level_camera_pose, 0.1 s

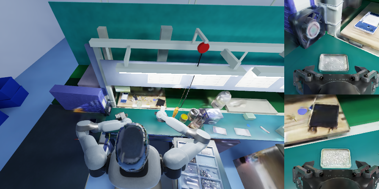R 228 1140 689, 15 83 54, 96 0 -27, 102. L -246 1151 670, -38 67 63, 86 0 51, 103. Camera 1193, 1 75 66, 100 -1 0
R557785422515583554596500473102 L438788418462567563586500551103

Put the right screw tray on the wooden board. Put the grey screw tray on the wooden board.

R557786422515583554596500473103
